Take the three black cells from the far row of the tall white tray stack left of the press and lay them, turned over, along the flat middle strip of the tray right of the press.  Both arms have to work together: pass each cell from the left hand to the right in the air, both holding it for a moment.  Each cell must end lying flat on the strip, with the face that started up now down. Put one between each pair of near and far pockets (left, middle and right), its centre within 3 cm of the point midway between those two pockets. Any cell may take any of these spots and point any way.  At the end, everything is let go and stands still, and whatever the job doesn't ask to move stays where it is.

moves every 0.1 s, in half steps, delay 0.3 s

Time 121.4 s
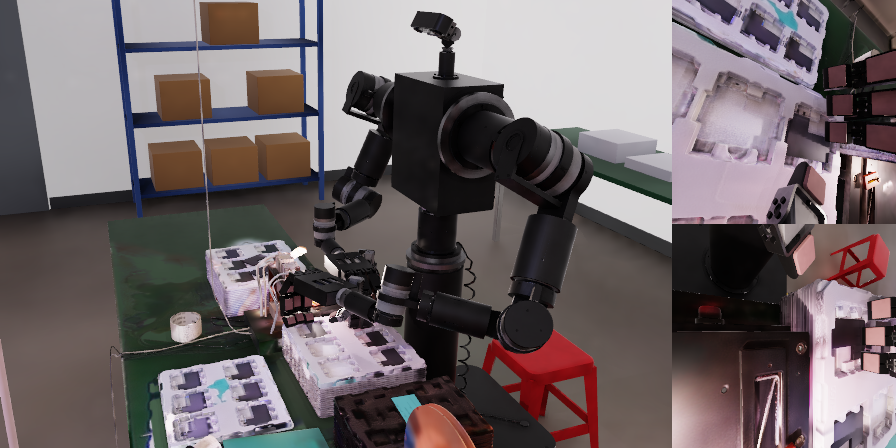C520 R527719686588537471459528413094e530680811 L493709649519550584597476492053e605675575

L517498489492474499518
L508506503496486499493
L498510516500498500488
L496510511
L497510508
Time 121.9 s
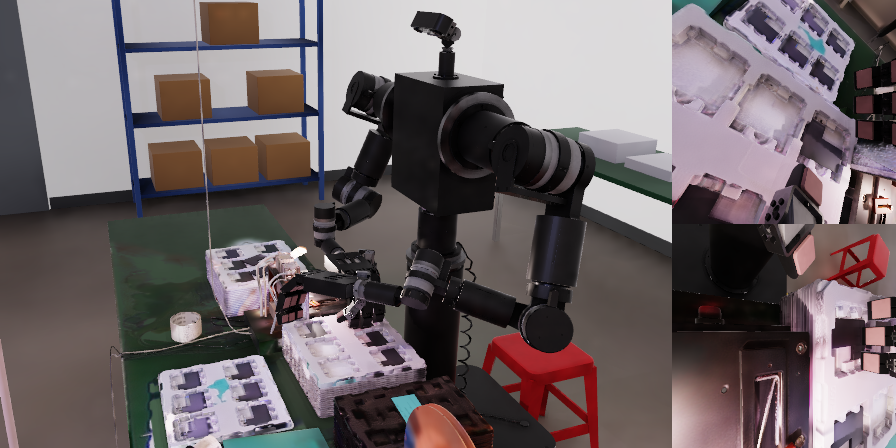C520 R527719686588537471459528413094e530680811 L497708645500557582596476516085e620679588

L499506504
hold
hold
hold
L499506502
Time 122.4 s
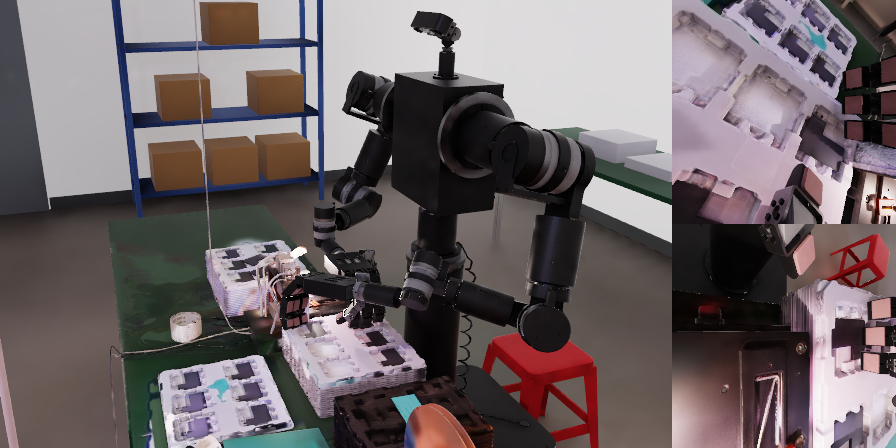C520 R527719686588537471459528413094e530680811 L496710647500557582596476517080e620680591

L497510503
L497510503
L497508503
L497508501
L499506502
L500506500
L500506500
